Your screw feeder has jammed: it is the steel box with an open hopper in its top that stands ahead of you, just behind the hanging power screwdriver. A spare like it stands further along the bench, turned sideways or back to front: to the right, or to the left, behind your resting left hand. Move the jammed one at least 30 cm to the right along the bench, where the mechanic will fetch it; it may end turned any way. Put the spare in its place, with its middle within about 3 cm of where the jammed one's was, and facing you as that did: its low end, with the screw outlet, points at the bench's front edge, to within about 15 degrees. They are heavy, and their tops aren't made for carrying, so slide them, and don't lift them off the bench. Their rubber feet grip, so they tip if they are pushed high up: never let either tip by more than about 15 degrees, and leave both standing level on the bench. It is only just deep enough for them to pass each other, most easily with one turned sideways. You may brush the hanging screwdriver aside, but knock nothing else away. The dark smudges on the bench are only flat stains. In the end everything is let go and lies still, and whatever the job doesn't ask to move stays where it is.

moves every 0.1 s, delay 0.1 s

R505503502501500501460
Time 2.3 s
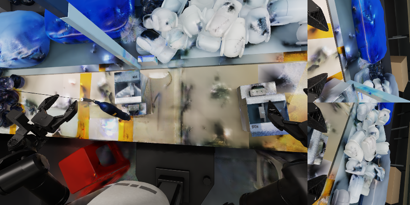C574 R561659273472558576594498535093e523654172 L364661274521558579596501474093e373651156

R510506503502501501460
R513508503502502501460e510497491
R507505502501501501460e513495486
R508508499500500500463
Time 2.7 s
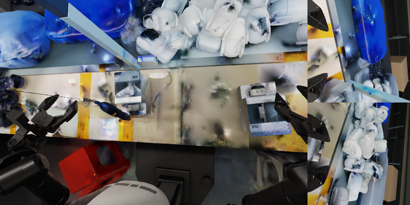C574 R564661275473556579594499534045e525653171 L364661274521558579596501474093e373651156

R509509502501500501474
R513509502501501502486e510496493
R513507504502501502495e512495492
R513510501501501501500
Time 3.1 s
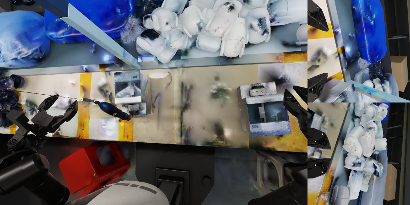C574 R568664276472553580594500534019e528652169 L364661274521558579596501474093e373651156

R510508501
R510507502501501501500
R511507504503501501500e506497495
R512510503503502501500e507497493
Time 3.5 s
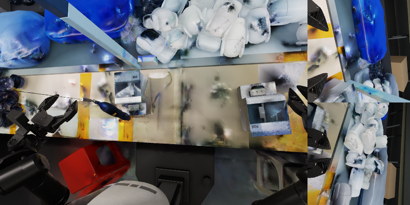C574 R572667278472550582595500533019e530651169 L364661274521558579596501474093e373651156

R512512501501501501500
R511511502501501502500
R512509504502502501500
R510508503502501501500
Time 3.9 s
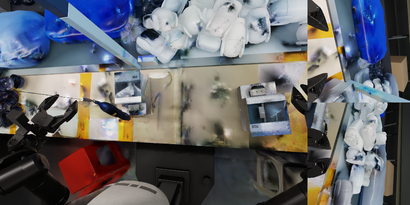C574 R577671279472548583595501531019e532651168 L364661274521558579596501474093e373651156

R508509503502501502500e507497496
R508511504502501502500e508496495
R507515502501501501500
R506515503502501501500
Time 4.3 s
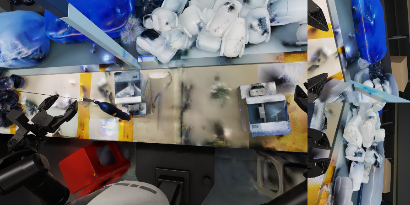C574 R580676280473545585595502530019e534650168 L364661274521558579596501474093e373651156

R506513504502501502500
R507513504502501502500
R507510504e507497500
R505511504502501501500e506497499
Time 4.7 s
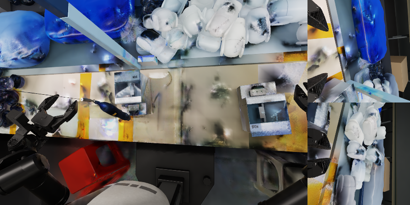C574 R582680282473541587596503528019e534650170 L364661274521558579596501474093e373651156

R503514503502501501500
R501517502
R501515504502501502500
R501514505502501502500
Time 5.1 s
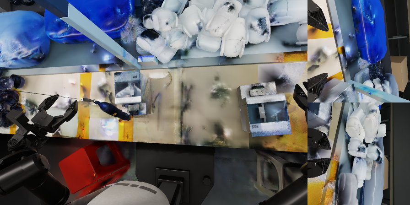C574 R584685283474539588596503528019e536650171 L364661274521558579596501474093e373651156

R501515505502501502500
R501512504e505498502
R500513504502501502500e505498501
R499514503
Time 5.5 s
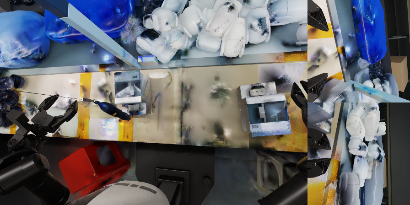C574 R584690285474535590596504526019e536649173 L364661274521558579596501474093e373651156

R497517503501501502500
R497514505
R497514505502501501500
R497513505
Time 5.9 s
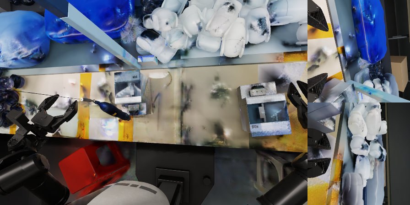C574 R584696287475533591597504525019e536649175 L364661274521558579596501474093e373651156

R497513504501500502500
R498508503
R498507502501501501500
R497506503
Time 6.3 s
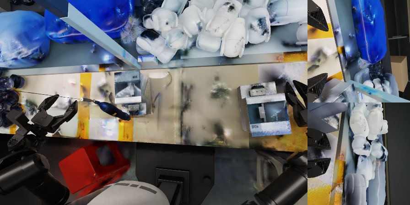C574 R583700288475531592597505525019e537649178 L364661274521558579596501474093e373651156

R496509503e503498502
R496507503501500500500e505498502
R497507501
R497508500
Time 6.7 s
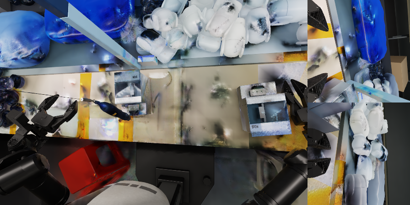C574 R581703289475530592597506525019e537649179 L364661274521558579596501474093e373651156

R498505502501500501500
R499504503
R498504502
R498504502
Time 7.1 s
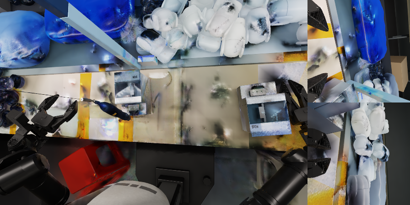C574 R581705289475529592597506524019e538649181 L364661274521558579596501474093e373651156

R498505502501500500500
R498504502
R499504502
R499504502
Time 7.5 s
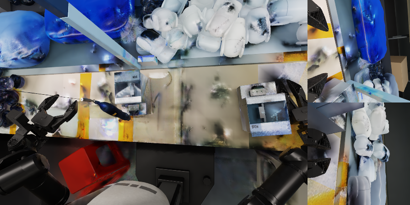C574 R580707290475528593597506524019e538648183 L364661274521558579596501474093e373651156

R498504502500501500500
R498504502
R497505501501500501500
R498504501
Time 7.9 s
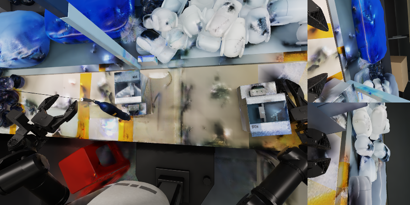C574 R579708290475528593597506524019e538648184 L364661274521558579596501474093e373651156

hold
hold
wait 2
R496499501
R492500503
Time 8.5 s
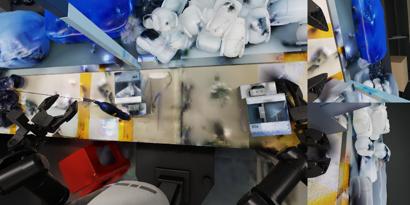C574 R579708291475527593597507524019e537648185 L364661274521558579596501474093e373651156

R489502503
R488503503
R486500502
R485498502
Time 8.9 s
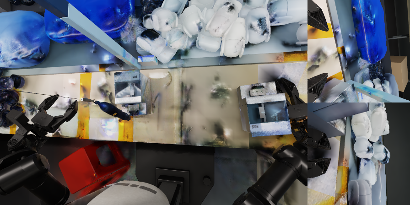C574 R576708292476527593597507523018e535650183 L364661274521558579596501474093e373651156

R480499502500497500500
R477501502499494500500
R480503501499495501500e502499494
R478505502499494501500e505498497
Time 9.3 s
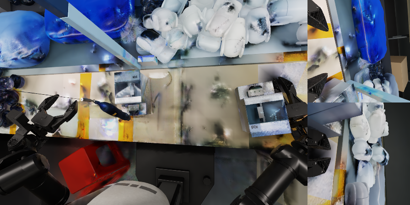C574 R572706293475527593597506525017e534650181 L364661274521558579596501474093e373651156

R475507501498491500500
R475507501498491501500
R474507501498491501500
R473507500498491501500
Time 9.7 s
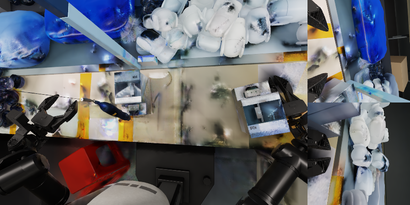C574 R568706294468527591595505532016e536649182 L364661274521558579596501474093e373651156

R470508502498490501500
R471508502498490501500
R471508501498490501500
R474507499498492501500
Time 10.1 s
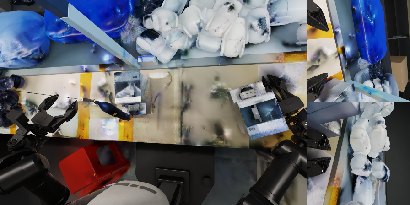C574 R562706295460528587591506540016e537649184 L364661274521558579596501474093e373651156

R474508499498492501500
R473508498498490501500
R471508499498489501500
R471509499498490500500
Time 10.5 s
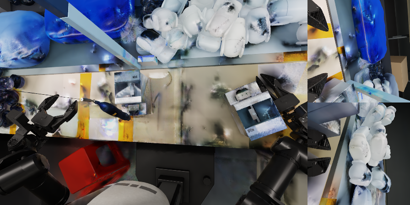C574 R556706296451528582587506550016e538648187 L364661274521558579596501474093e373651156

R472508498498490500500
R473509496497491500500
R471508496497491501500
R474508494498491501500
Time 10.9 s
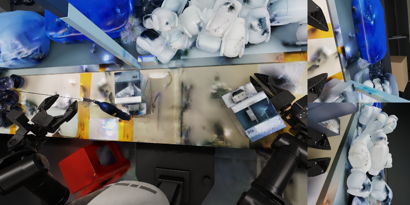C574 R551706297445529578582505556016e538647190 L364661274521558579596501474093e373651156

R472508494498490501500
R473509495497490500500
R473508494498490500500
R479507493498492501500
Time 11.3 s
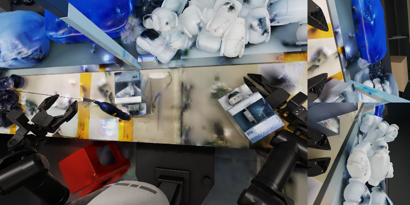C574 R544706296437530572576505565016e539646192 L364661274521558579596501474093e373651156

R479508492497492501500
R477508491497491500500
R475508490498490500500
R475508489498490500500
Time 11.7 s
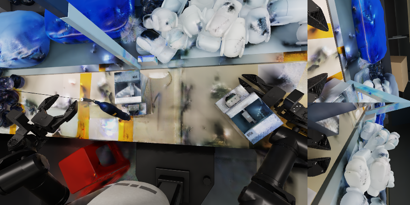C574 R538706295431530566570505571016e539645195 L364661274521558579596501474093e373651156

R476508490497490500500
R480508491497492500500
R481508490497493500500
R479507488498491500500
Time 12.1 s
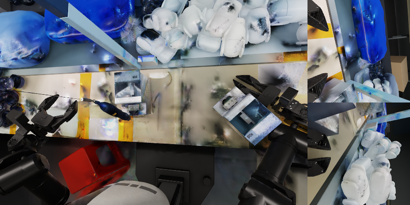C574 R534706294426531560564505577015e539645197 L364661274521558579596501474093e373651156

R476508487498490500500
R475509487497490500500
R474509487497490500500
R467509487497488500500
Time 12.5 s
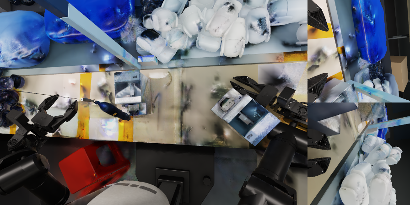C574 R530707292422532554558505581017e539644199 L364661274521558579596501474093e373651156

R471508487497489500500
R477507488497491500500
R478507487498491500500
R479506488498492501500
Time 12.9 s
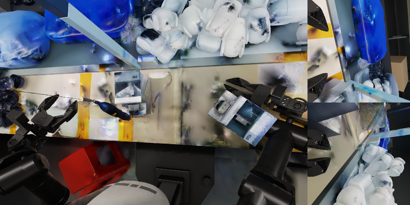C574 R524707290417533545549505587016e539644201 L364661274521558579596501474093e373651156

R480507488497492501500
R481507487498492500500
R482507488498493500500
R483507488497494500500
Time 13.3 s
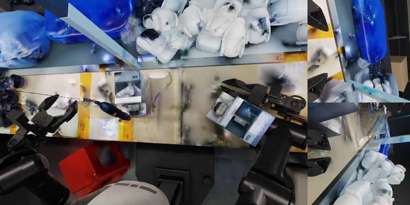C574 R521707288415533540544505590015e538643202 L364661274521558579596501474093e373651156

R485507489497495500500
R484507489498495500500e501500500
R485508489498494501500e502498502
R487508488498494500500e501498504
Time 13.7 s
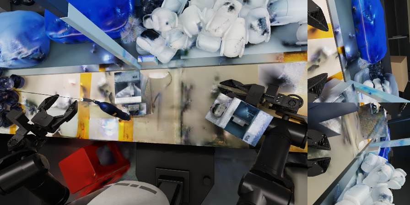C574 R518707287413533537541505591015e539643202 L364661274521558579596501474093e373651156

R488507489497495500500e498501499
R487507488497495500500
R487507488498495500500
R487507488498494500500
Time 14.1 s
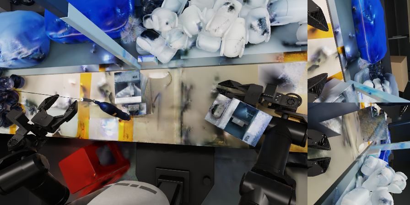C574 R516707286412533534538505592015e539643203 L364661274521558579596501474093e373651156

R487507488497495500500
R486508488497495500500
R487507487498494500500
R487507487497494500500
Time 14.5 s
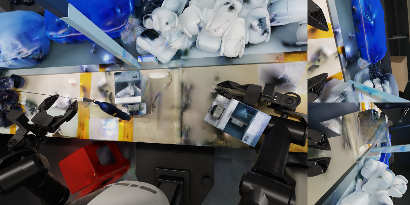C574 R515707285411534532536505593015e539643203 L364661274521558579596501474093e373651156

R485508487497494500500
R487508488498495500500
R488508489498496500500
R487508489497496500500e501500498
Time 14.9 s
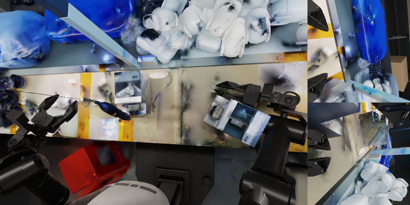C574 R515707284411534530534505594015e539642204 L364661274521558579596501474093e373651156

R487508490497496501500e501500498
R490508490498497500500
R500500500500500500500
R500500500
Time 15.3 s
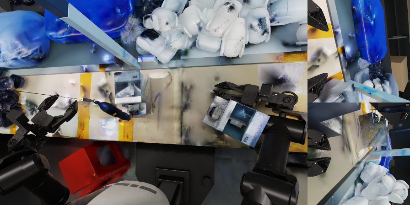C574 R513708284410534529533506594016e540642204 L364661274521558579596501474093e373651156

R500501500
R500501500
hold
R497500501
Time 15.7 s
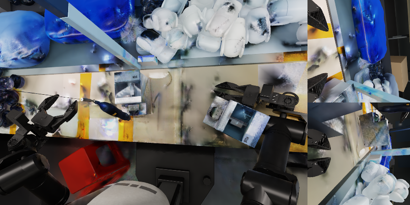C574 R514708284411534529533506594017e540641205 L364661274521558579596501474093e373651156

R496500501
R496499501
R497499501
R497500501
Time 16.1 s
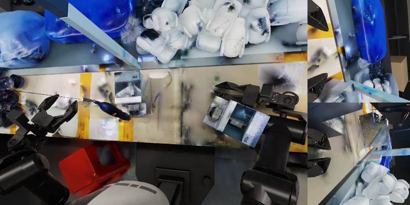C574 R514708284410534529533506594018e540641205 L364661274521558579596501474093e373651156

hold
hold
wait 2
R498500496
R495500492498500500500
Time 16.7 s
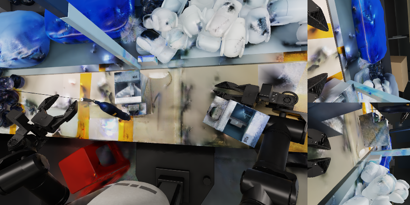C574 R513708284410534529533505594018e540642204 L364661274521558579596501474093e373651156

R494502487
R494503483498497499500
R492505482498495499500
R490505482498493499500
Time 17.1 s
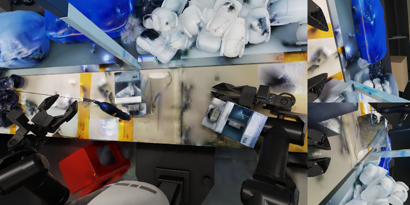C574 R510707282410534528532506595016e540644198 L364661274521558579596501474093e373651156

R492506484498494499500
R492507482497493499500
R486507475497490498500e504499496
R486508476498490499500
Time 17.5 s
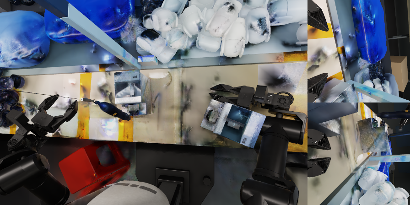C574 R507706279409534521525506597016e540644198 L364661274521558579596501474093e373651156

R489509477497491499500
R489508478496491499500
R489508476497491499500
R488508473497490498500e505498496
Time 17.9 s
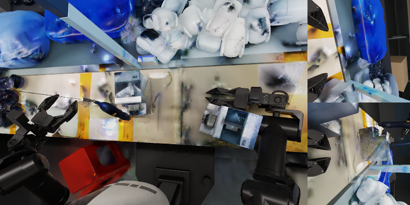C574 R504706275407534514517506598016e540644198 L364661274521558579596501474093e373651156

R487508473497489498500e506498497
R492509477497491498500
R490508474497490498500
R490508477497491499500
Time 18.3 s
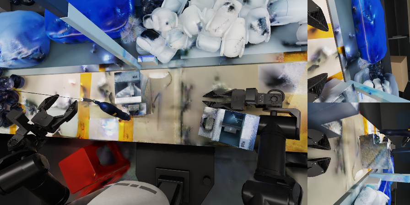C574 R500707271407535506508506600016e541643198 L364661274521558579596501474093e373651156

R493509476497492499500e507497497
R493508477498493499500e508496497
R492508472497491498500e511495494
R495510475496492497500
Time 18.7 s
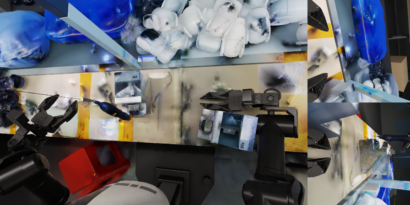C574 R498707268407536500502505600016e542643199 L364661274521558579596501474093e373651156

R497508481497494499500
R498508482497495499500
R498508482497495499500
R498508482497495498500
